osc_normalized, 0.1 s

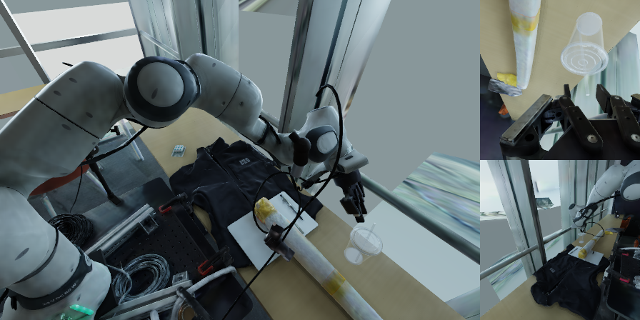R 728 -296 215, 3 -66 -75, 93 29 -21, 40. Camera 210 -383 804, 43 58 -69, 81 -59 0

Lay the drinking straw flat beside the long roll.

[0.003, -0.005, 0.000, -0.003, -0.002, 0.001, 0.08]
